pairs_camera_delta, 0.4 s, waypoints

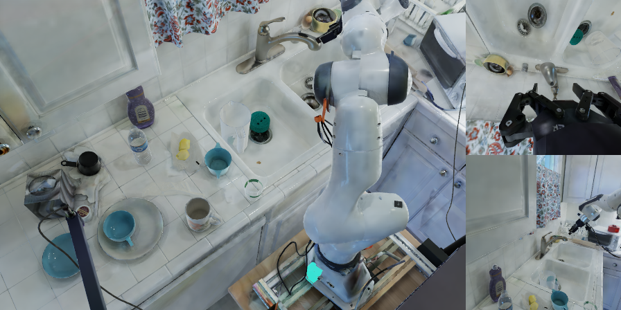R 341 -454 1478, -49 5 87, -65 65 -40, 87. Camera 1461, 0 -53 -85

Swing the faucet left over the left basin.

position x=-1 y=+0 z=+10 rotation rx=+0.0 ry=-0.5 rz=-0.8 grip=+1
